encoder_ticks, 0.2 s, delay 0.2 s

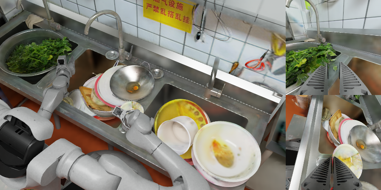R joints -35 -66 -50 -154 17 -66 36, 404 -34 291, 35 46 -82, 92 -2 38, 4. L joints 75 -1 -15 -108 -8 29 25, 614 512 270, 76 57 -30, 60 -80 0, 37. Camera -174 -462 1418, 53 30 -79, 50 -86 1
1654,1298,1480,292,2240,1300,2458,4,2899,2039,1879,818,1957,2378,2335,37

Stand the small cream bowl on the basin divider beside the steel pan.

1641,1294,1467,299,2230,1315,2448,0,2899,2040,1879,818,1957,2378,2335,38
